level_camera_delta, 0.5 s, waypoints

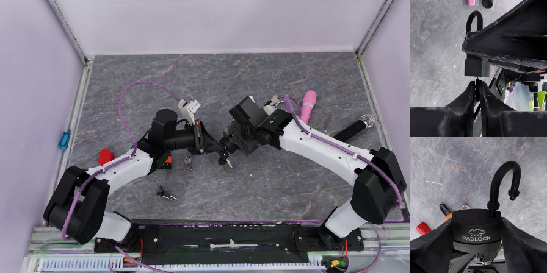R 62 838 439, -17 86 49, 66 46 -59, 53. L 15 830 411, 89 33 30, 43 -81 -40, 5. Camera 979, -3 88 47, 100 3 0

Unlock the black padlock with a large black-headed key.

R515498512506502493487 L494500491491499497495
